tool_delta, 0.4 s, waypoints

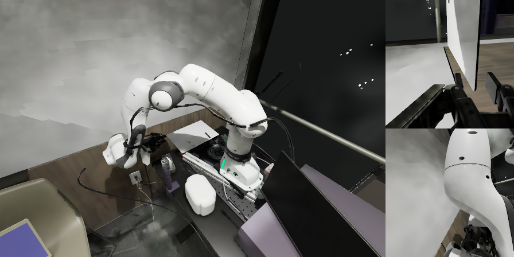R -179 666 757, 76 15 63, -15 99 -5, 34. Camera 732, 0 61 79, 100 0 0

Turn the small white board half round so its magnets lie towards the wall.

R508504547500501498501
